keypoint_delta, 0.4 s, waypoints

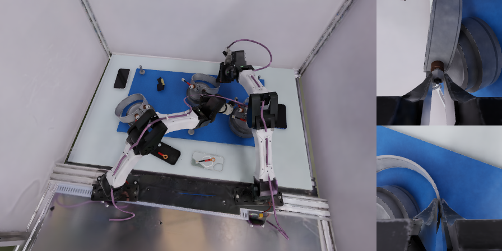R 153 878 746, -42 69 59, 91 33 26, 5. L 70 828 612, 15 40 90, -4 91 -40, 15. Camera 937, -1 88 47, 100 1 0

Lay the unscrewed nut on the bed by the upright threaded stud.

R500500500504501501495498499 L497497500514483504492517493
